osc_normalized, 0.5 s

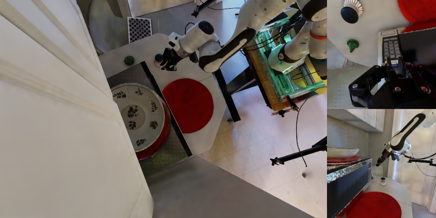R 707 -178 253, 55 -4 -83, 8 100 0, 22. Camera 842 193 1249, -5 -14 -99, -94 35 0

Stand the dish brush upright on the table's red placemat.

[-0.156, -0.536, -0.399, 0.041, 0.252, -0.256, -0.89]
